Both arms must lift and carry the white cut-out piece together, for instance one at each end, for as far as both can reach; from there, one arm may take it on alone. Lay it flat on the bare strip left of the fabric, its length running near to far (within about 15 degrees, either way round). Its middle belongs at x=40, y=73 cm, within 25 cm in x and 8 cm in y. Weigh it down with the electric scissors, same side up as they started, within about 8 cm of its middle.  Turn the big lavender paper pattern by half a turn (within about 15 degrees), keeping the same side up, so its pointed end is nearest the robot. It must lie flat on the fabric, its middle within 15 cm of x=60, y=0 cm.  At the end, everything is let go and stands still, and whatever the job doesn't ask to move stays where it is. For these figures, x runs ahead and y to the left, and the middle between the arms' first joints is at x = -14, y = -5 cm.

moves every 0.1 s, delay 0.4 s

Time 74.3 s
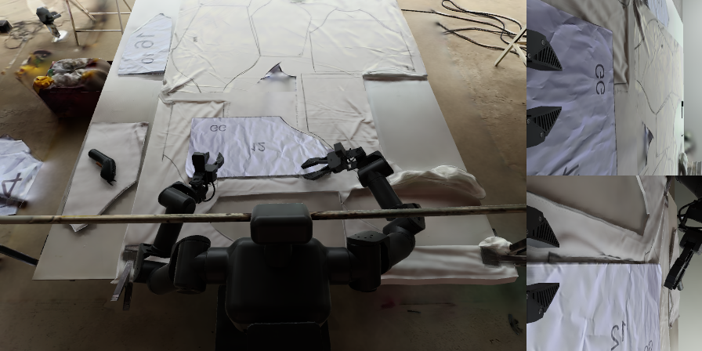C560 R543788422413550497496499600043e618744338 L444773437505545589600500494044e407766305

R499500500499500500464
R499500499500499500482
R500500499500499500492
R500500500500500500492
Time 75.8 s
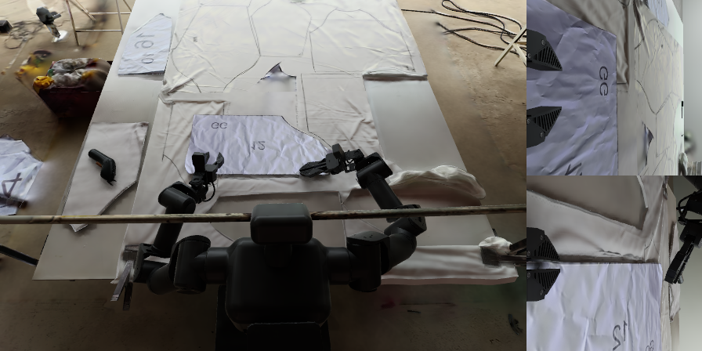C560 R539786421413550506507500600009e621743334 L444773437505545589600500494044e407766305

R473499475499514500492
R471499479500515500492
R469499482500515500492e494516485
R466499484500514500492e486526489
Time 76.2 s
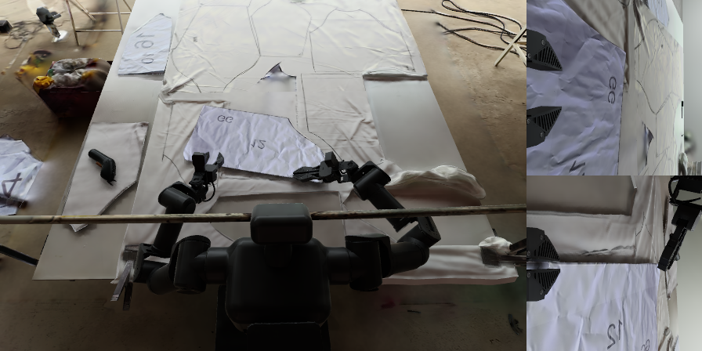C560 R531785414416550521524500597009e628742325 L444773437505545589600500494044e407766305

R463497486500515501492
R462496488500515502492
R461496488500514502492
R461498491499514501492
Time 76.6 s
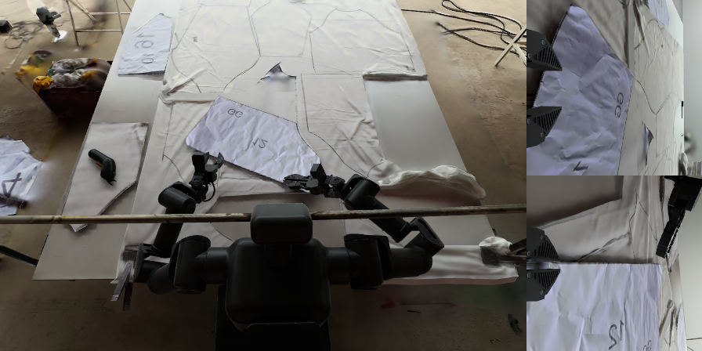C560 R518786408425551543549499587009e625748319 L444773437505545589600500494044e407766305

R460497493499515502492
R460496497500515502492
R460498499500514502492
R464501501500513501492e439526494
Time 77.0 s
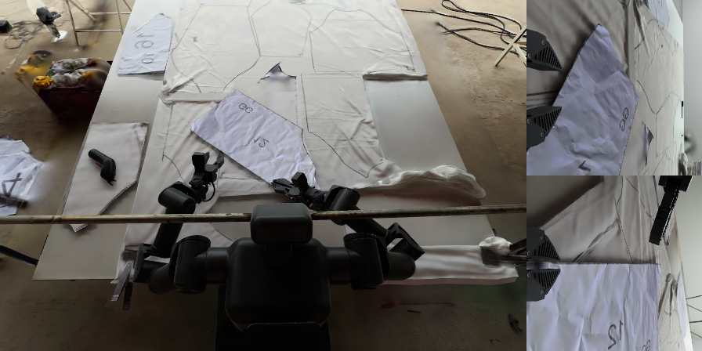C560 R506786406436551557566499575009e613760318 L444773437505545589600500494044e407766305

R470502502499512501492e447518495
R475503501499510501492
R486502501499505500492
R488501502500504501492
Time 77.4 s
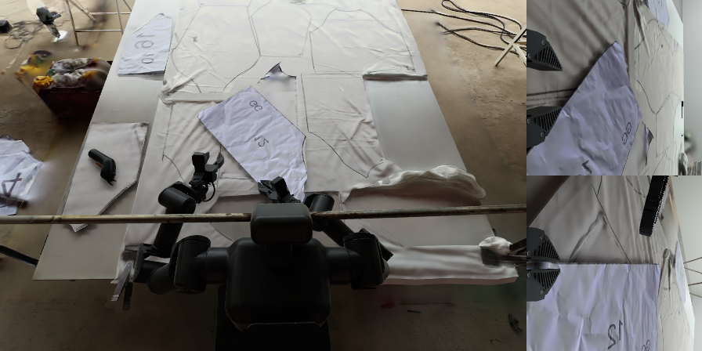C560 R491785407451550571582499558009e591772317 L444773437505545589600500494044e407766305

R490501505500505500492
R488502502499504500492e488500507
R491500503500504500492e493498510
R494500504501503500492
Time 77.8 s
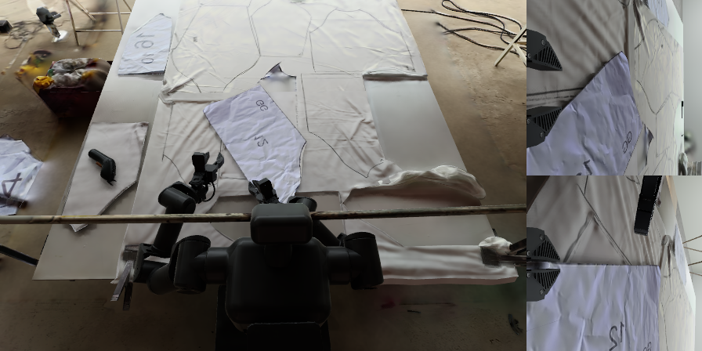C560 R486786408456550575586500551009e579775316 L444773437505545589600500494044e407766305

R494501502500502500492
R495501502500503500492
R495500502e497497510
R494501502500502500492e500496512
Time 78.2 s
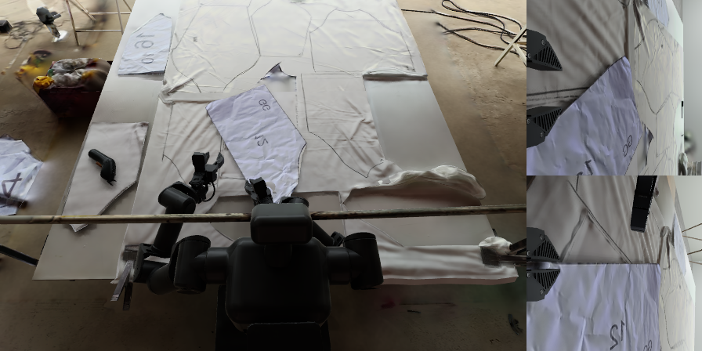C560 R482787408460550577589500546009e575776318 L444773437505545589600500494044e407766305

R497501503
hold
hold
hold
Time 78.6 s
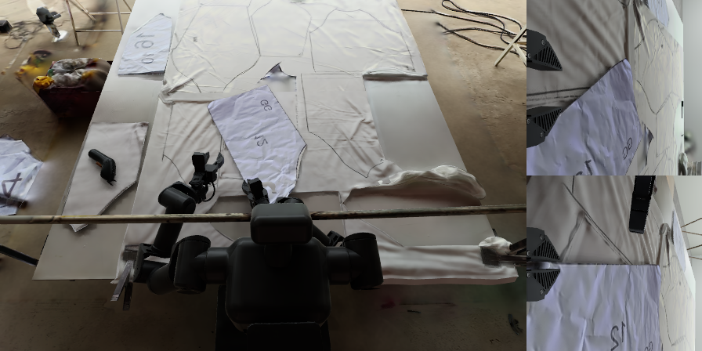C560 R480787409463550578590500543009e573775320 L444773437505545589600500494044e407766305

hold
R500499501500501500528
R500499501500501500528
R500500500500500500523
R501501500500500500510
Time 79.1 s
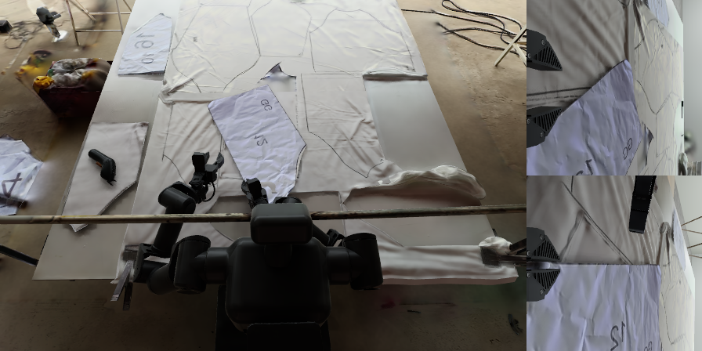C560 R479787409463550579591500542010e573775321 L444773437505545589600500494044e407766305

hold
hold
hold
hold
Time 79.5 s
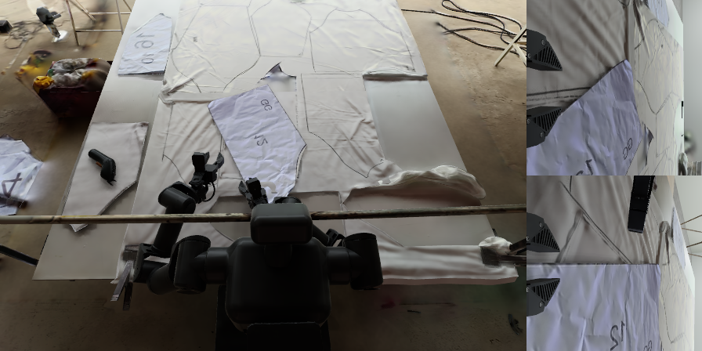C560 R479787409464550579591500542034e573775321 L444773437505545589600500494044e407766305

R502485498504500502505 L514501499500501499500
R505470496507500504505 L528502498499503499500
R505465494508500504500 L534502497498504500500
R518478501505502502500 L532500498499504500500
R529491507501504500500e522496503 L532500498499504500500
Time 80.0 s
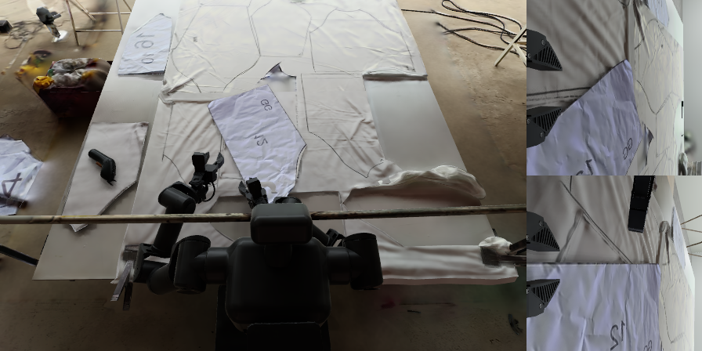C560 R480783409463547580591500542036e574775321 L447774437506545589600500493044e408767306

R537496512500505500500e524495503 L532501497499504500500
R524494510501503500500 L522499499
R524496509500503500500 L522499499500503500500
R530498509499504500500 L526500499500503500500
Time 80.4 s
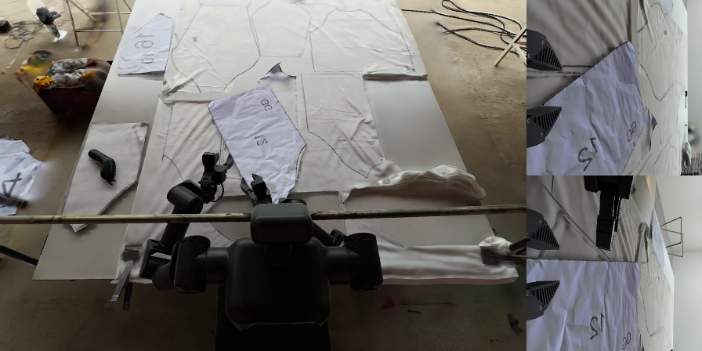C560 R486777409464542583592500540038e579774320 L458775436510547588599500489044e411769309

R538497513500505499500 L532501498499504500500e518507510
R524498508 L520501498499503500500
R524499508500503500500 L520499499500503500500
R529499509499503500500 L526499499500504501500
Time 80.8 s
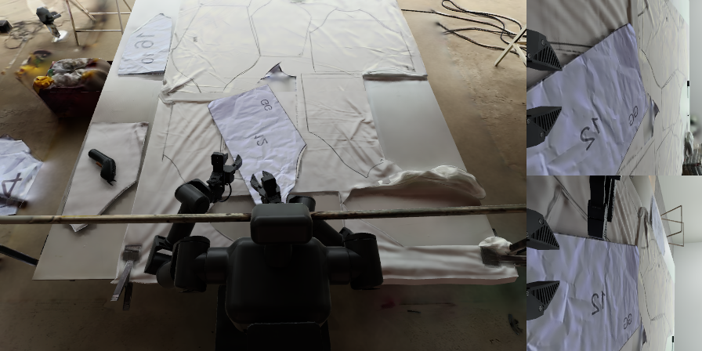C560 R497775413468542585593500536039e586773320 L468774436514547587599499484044e415770313

R538498513499505500500 L533500498500505500500
R524498508500503500500 L520500499500503500500
R524499507500503500500 L520501499500504500500
R529499509500503500500 L525500500500505501500
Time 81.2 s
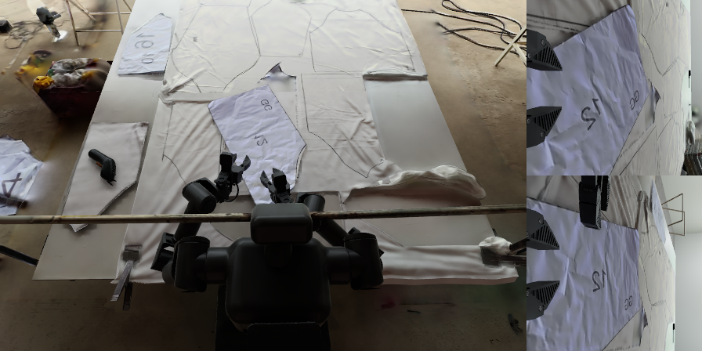C560 R510775417473543586595500531039e593772319 L480775435519548586598499478044e420772316

R537498513500505500500 L533500498500506501500
R524499508500503500500e506499493 L520500499500504500500
R523499507500503500500e505500493 L520500499500504500500
R529500509499504500500 L525500499500504501500
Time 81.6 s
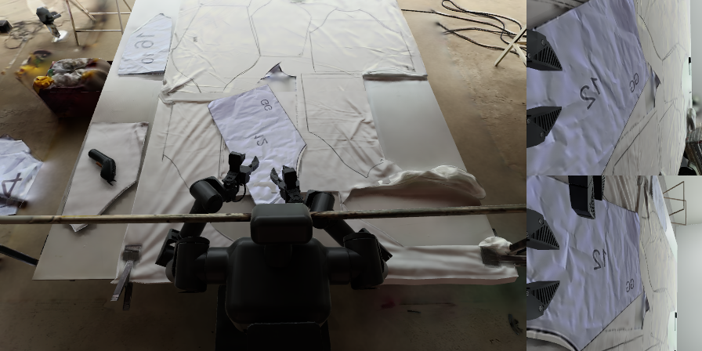C560 R519775420476543587596500527039e597770317 L488775435523548584596500473044e423772319

R537499512499505500500 L533500498500505501500e519503510
R525499508 L520500499e513502505
R525500508500503499505 L520500497
R529501509499503500505 L525501497500501500500
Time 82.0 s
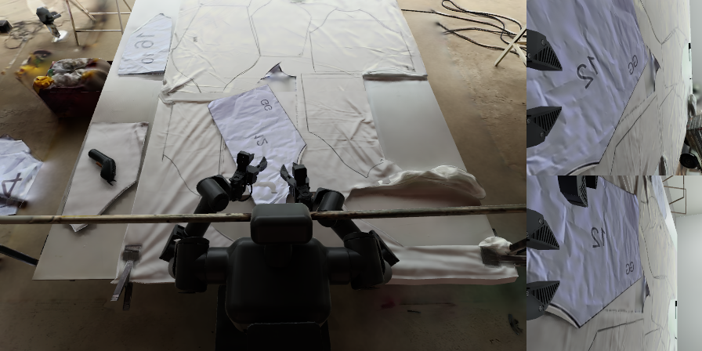C560 R530775424480544588597500522039e602769315 L497775434528548583595500467044e427773322

R538501513499505500500 L534502495
R525500508500503500500e504499495 L519501497
R525500508500503499500e503499494 L519501495
R530500509499504500500 L523502494e512500505
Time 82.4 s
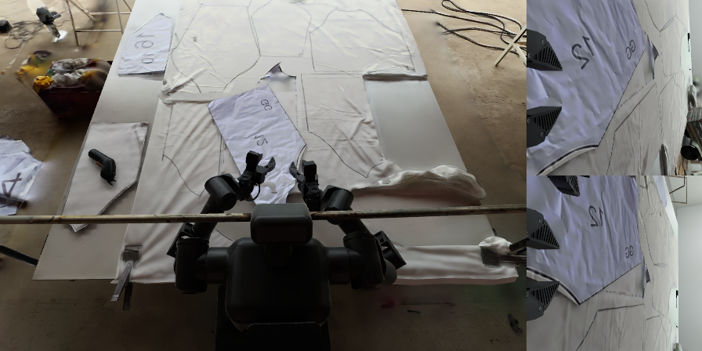C560 R541774428483545588598500518041e606767313 L507775433531548582594501465044e433773325

R537499512499505500500 L533503490499499500500e516500506
R525501507499503500500 L520502494
R525500507500503500500 L520503493
R530500510499504500500 L522504492500498500500
